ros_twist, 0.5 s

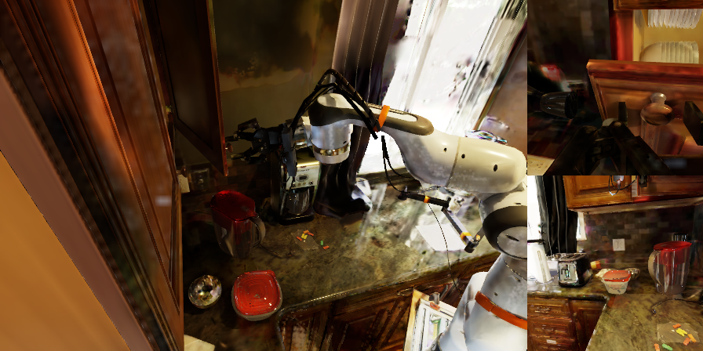R 740 98 579, 77 61 -19, 14 12 98, 53. Camera 303 596 922, 45 -70 -56, -84 -54 0

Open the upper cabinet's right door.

twist: {linear: {x: 0.002, y: 0.000, z: 0.000}, angular: {x: 0.01, y: 0.01, z: 0.00}}
gripper: {position: 0.001}
